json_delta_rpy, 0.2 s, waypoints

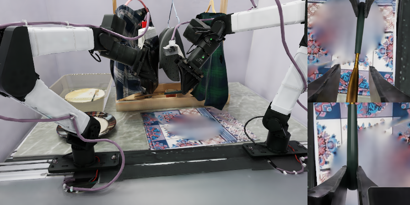R 162 -27 185, -5 65 -76, 100 7 -1, 13. L 155 81 237, 14 -91 -39, -99 -15 -1, 33. Camera -544 151 439, 91 -9 -39, -10 -99 0

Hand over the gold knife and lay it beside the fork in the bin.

{"right": {"position": {"x": -0.2, "y": 0.1, "z": 0.2}, "rotation": {"roll": 0.1, "pitch": 0.0, "yaw": 0.0}, "grip": 0.00}, "left": {"position": {"x": 2.4, "y": -12.7, "z": -7.6}, "rotation": {"roll": -1.5, "pitch": 0.4, "yaw": -2.0}, "grip": 0.39}}
